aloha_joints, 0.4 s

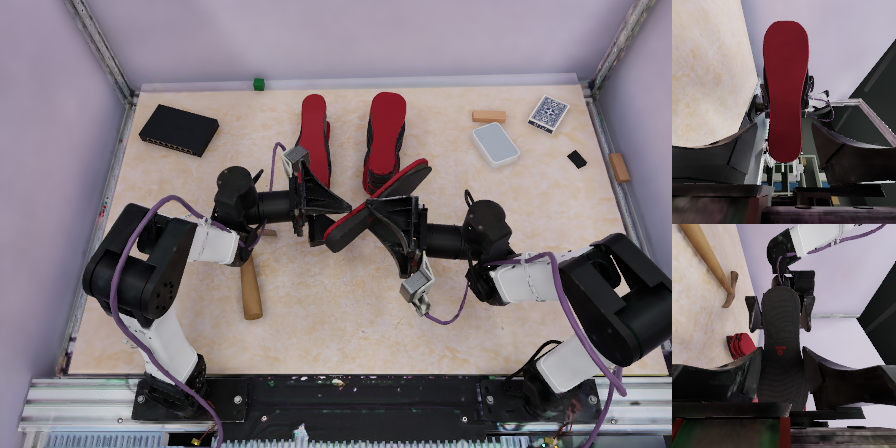R joints 30 88 24 65 -55 -91, 268 -18 197, 9 100 1, 0 -1 100, 64. L joints -20 101 37 66 66 -91, 268 30 194, 8 -100 0, 0 0 100, 87. Camera -165 15 956, 49 3 -87, 1 -100 -3
[-0.352, 1.770, 0.648, 1.145, 1.144, -1.589, 1.00, 0.520, 1.540, 0.418, 1.133, -0.956, -1.583, 0.73]

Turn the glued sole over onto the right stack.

[-0.385, 1.764, 0.626, 1.193, 1.094, -1.596, 1.00, 0.520, 1.540, 0.418, 1.133, -0.956, -1.583, 0.35]
